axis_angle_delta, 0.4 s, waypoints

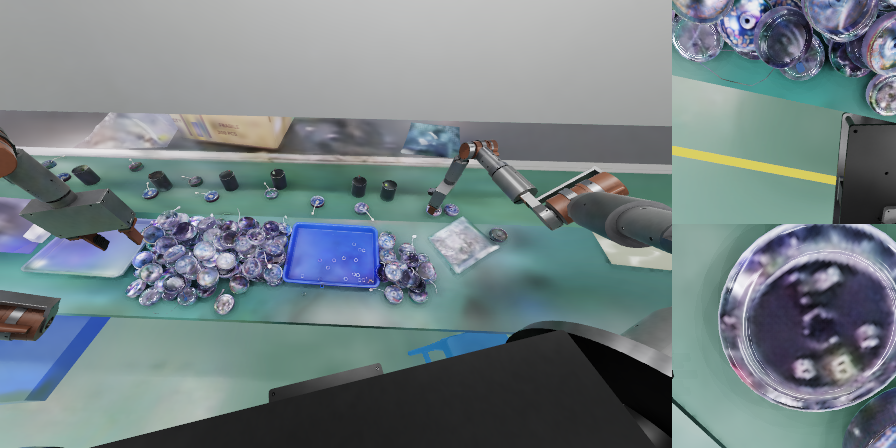R 729 -572 40, 7 -2 -100, 62 -78 6, 72. L 580 447 280, 1 -3 -100, 0 -100 3, 72. Base. Head -11 52. Camera 154 -15 755, 61 -13 -78, -20 -98 0

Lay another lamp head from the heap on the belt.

right position: -4.8 5.9 3.1; rotation: 0.06 0.17 0.98 3.6
left position: 0.0 0.0 0.0; rotation: -0.52 0.81 -0.28 0.1
head: 0.0 -0.1
